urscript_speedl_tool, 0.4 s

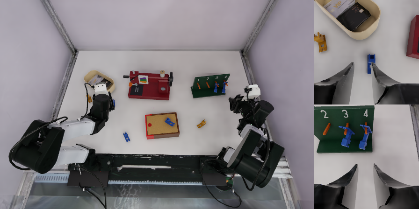R 378 759 444, -11 25 96, 99 0 12, 24. L -281 806 466, -17 44 88, 98 1 18, 29. Camera 874, -1 88 48, 100 1 0

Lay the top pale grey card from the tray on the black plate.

speedl(in_tool([0.000, 0.000, 0.000, 0.00, 0.00, 0.00]), a=5) # right
rq_move(182) # right
speedl(in_tool([0.065, -0.052, 0.064, -0.26, -0.36, 0.25]), a=5) # left
rq_move(126) # left
